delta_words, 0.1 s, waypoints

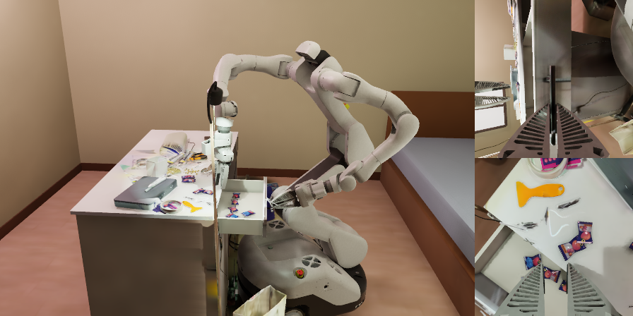R -78 739 1692, -8 100 -4, -55 -1 83, 42. L 162 834 1684, -93 37 7, 37 93 -3, 9. Camera 896, 0 34 94, 100 0 0

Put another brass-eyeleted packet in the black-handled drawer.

R left 30 down 4 away 6 ccw 1 close 1 L away 1 tipaway 0 close 4
